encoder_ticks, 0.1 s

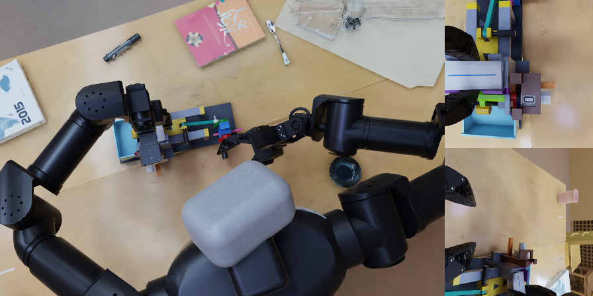R joints -17 -69 50 -137 -31 24 33, 244 -36 159, 0 80 -61, 100 0 0, 55. L joints -70 36 -82 -90 -28 -44 -80, 412 101 121, 0 -1 -100, 16 99 0, 41. Camera 96 24 1403, 15 -6 -99, -35 -94 0
1856,1259,2612,490,1697,2320,2422,55,1257,2460,1117,1027,1726,1552,1142,41

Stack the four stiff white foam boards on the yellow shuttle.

1856,1259,2612,490,1697,2320,2422,55,1258,2460,1115,1029,1723,1550,1146,35
